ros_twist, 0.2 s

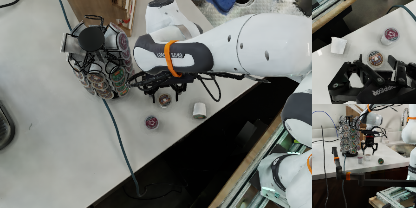R 451 63 49, -40 39 -83, 72 70 -2, 72. Camera 326 263 1029, 14 -17 -98, -77 -64 0

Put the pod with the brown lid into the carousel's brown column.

twist: {linear: {x: 0.002, y: 0.000, z: 0.000}, angular: {x: -0.02, y: 0.00, z: 0.00}}
gripper: {position: 0.072}
